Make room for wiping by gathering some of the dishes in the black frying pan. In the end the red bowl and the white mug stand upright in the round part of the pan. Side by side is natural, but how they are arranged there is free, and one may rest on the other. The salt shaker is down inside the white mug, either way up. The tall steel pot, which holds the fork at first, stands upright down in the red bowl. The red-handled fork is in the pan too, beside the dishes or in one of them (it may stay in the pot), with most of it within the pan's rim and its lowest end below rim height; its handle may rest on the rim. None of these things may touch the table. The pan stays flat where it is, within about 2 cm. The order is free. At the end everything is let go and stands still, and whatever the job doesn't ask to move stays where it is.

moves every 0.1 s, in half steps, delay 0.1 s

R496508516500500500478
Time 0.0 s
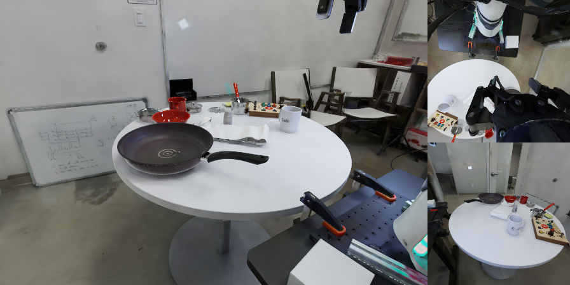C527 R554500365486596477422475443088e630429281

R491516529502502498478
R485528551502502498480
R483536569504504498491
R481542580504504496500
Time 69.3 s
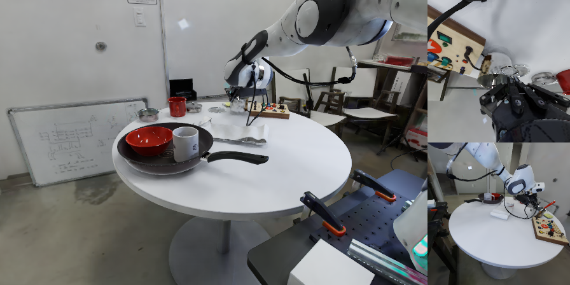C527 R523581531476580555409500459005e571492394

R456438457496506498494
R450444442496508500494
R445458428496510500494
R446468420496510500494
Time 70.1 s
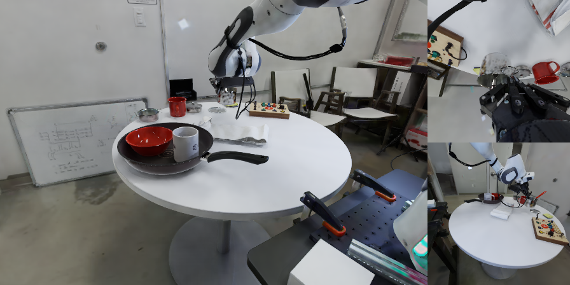C527 R505568516477580555408501461005e560473385

R451486416498510500494
R449488416498510502494
R449488416498510502494
R446490418498510502494
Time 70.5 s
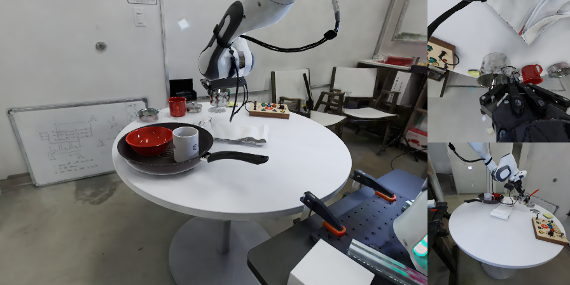C527 R496567505479581555407501463005e553467378

R446488418498510502494
R446488420500510502494
R444488420500510502494
R444488422500510500494
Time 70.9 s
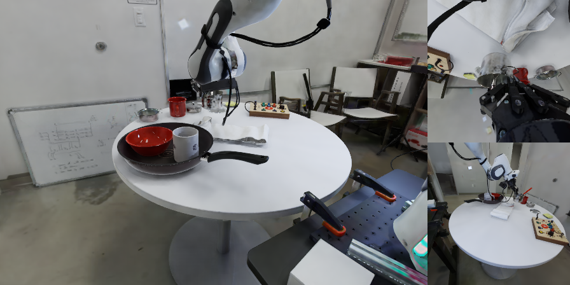C527 R487567493480581555406501465005e546463370

R442488421500508500494
R442488423500508502494
R442488423500508502494
R442488423500508502494
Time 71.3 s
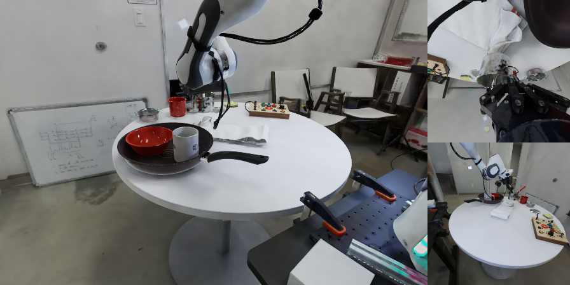C527 R479566481482581556405501468005e540461360

R440488423498508502494
R440490421498508502494
R440490421498510500494
R440492423496510500494
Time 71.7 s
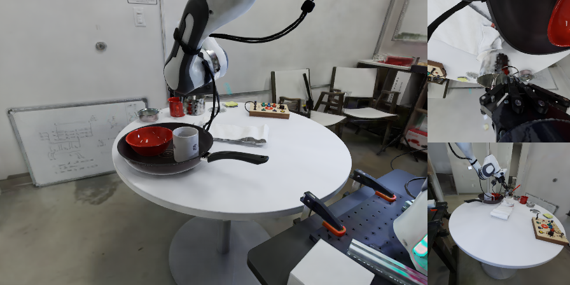C527 R470565470482580557405500469005e534460351

R438492423496510500494
R436496425498508500494
R435498427498508498494
R435500429500508498494
